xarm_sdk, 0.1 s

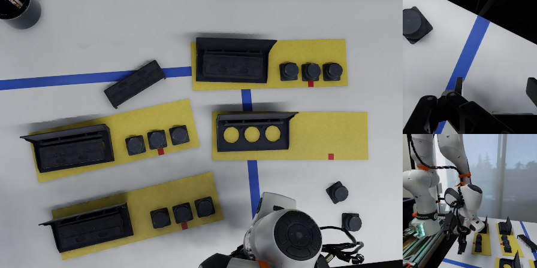R 238 -71 77, -26 3 -97, -37 92 13, 80. Camera 458 72 966, 5 -7 -100, -11 -99 6
arm.set_servo_cartesian([237.7, -70.9, 77.5, 172.3, -12.9, -156.3])
arm.set_gripper_position(773)

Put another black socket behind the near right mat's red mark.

arm.set_servo_cartesian([213.0, -150.0, 83.6, 173.1, -8.0, -174.8])
arm.set_gripper_position(780)
